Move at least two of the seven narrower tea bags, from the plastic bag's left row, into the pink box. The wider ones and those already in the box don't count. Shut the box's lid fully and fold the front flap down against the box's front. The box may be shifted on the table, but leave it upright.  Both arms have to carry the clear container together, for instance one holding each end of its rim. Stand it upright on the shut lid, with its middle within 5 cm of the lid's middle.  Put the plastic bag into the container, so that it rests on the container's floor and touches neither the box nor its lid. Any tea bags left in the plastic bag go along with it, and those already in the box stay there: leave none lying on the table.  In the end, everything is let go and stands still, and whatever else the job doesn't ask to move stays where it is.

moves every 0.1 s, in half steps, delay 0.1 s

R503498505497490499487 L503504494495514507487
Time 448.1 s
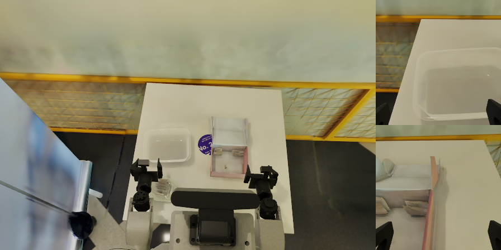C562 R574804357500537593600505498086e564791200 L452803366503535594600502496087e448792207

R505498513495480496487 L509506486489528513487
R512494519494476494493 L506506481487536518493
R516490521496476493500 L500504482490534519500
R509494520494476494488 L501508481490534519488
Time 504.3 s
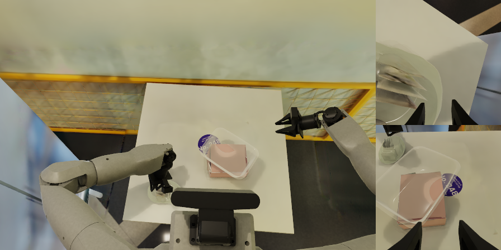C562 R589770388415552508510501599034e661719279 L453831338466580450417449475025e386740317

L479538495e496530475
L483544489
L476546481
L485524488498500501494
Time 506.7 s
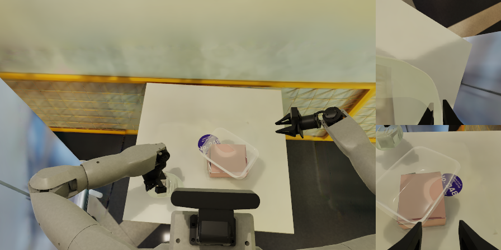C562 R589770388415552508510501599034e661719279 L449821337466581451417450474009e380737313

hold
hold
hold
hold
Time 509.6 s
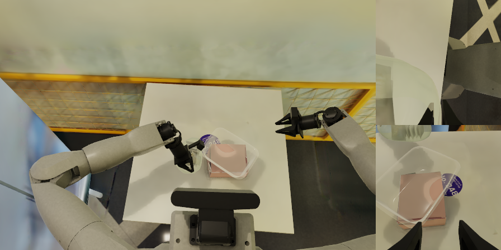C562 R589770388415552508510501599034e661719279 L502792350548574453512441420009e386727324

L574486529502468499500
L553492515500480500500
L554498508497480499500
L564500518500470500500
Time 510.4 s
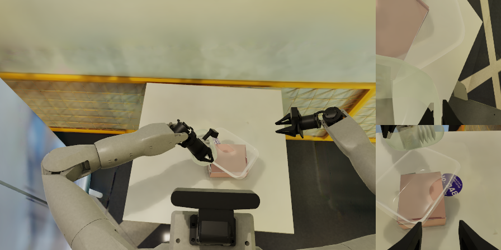C562 R589770388415552508510501599034e661719279 L524791360563574476544441432009e394729330

L558496508499480498500
L566492522500470500500
L555492514499476498500
L559498505499478498500
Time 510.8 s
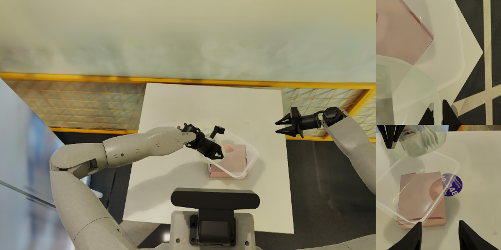C562 R589770388415552508510501599034e661719279 L536790363566574488555441442009e400732333

L567500515498470501500
L553498510497478499500e535544502
L563492507498480496500e542556498
L566504513497470499500
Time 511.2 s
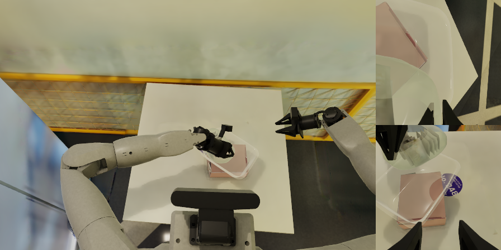C562 R589770388415552508510501599034e661719279 L547788367568574501565440454008e408738335

L548514504496476500500
L560508502496478497500e551558493
L567510512497470499500e563574487
L556512511497474499500e556566486
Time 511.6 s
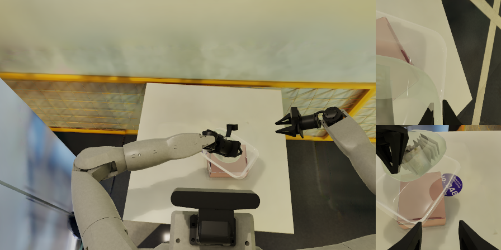C562 R589770388415552508510501599034e661719279 L555789372566574512573440467008e415746334

L540546486495492498500
L520564487497498499500
L501556506e514546470
L498558505e513552464
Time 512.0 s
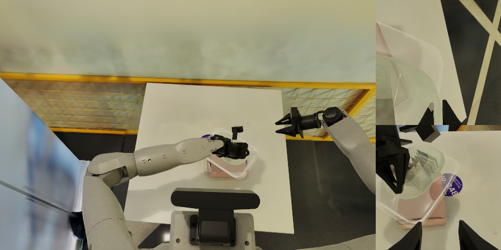C562 R589770388415552508510501599034e661719279 L560800371566574514574439471008e422757330

L502566495
L507560487
L503548494
L504542500e513534473
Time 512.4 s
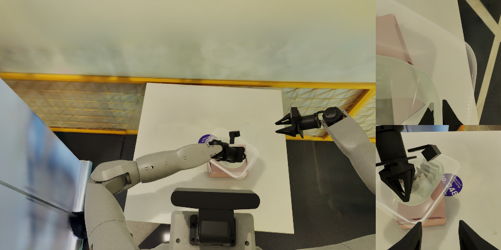C562 R589770388415552508510501599034e661719279 L560811369566574513574439471008e423763325

L504536503e513536473
L504536495
L502526487498500501515
L504508495500500500515
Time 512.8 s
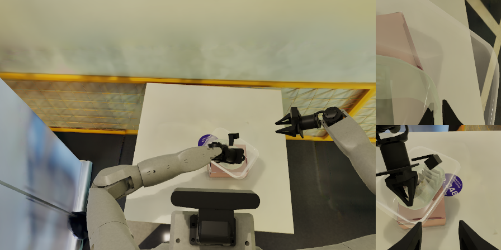C562 R589770388415552508510501599034e661719279 L560817369566574513574439472012e424767322

L503498501500500500511
L504496503
L504496503
L504494503
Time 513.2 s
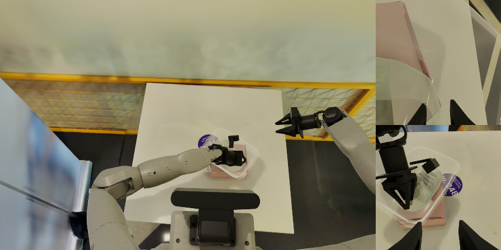C562 R589770388415552508510501599034e661719279 L560817368566574513574439472022e424767322

L504496503
L484476499
L468456494
L460430494
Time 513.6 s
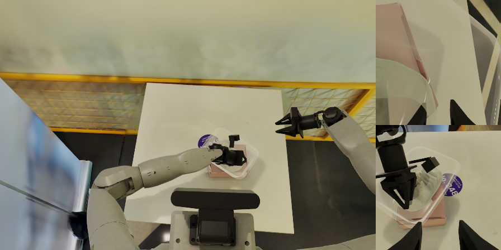C562 R589770388415552508510501599034e661719279 L559811367567574513573439471022e422766322

L456424503e460490489
L471406504e475492495
L486394496
L494394485
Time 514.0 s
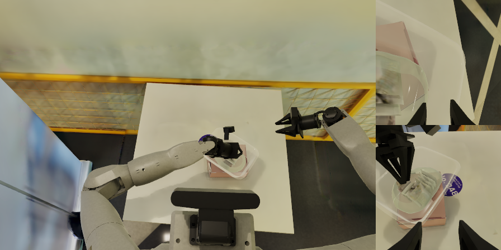C562 R589770388415552508510501599034e661719279 L553794369566574515575439473022e417762323

L494386492
L494422506
L495472507
L494508501
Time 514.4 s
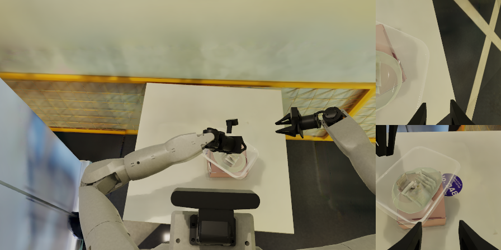C562 R589770388415552508510501599034e661719279 L554777368567573514573438470022e417758327

L494518497
L496510500
L494506501
L496504500
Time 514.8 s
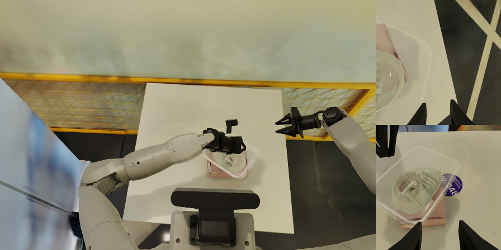C562 R589770388415552508510501599034e661719279 L553778368567573514574439471022e416758326

hold
hold
hold
hold
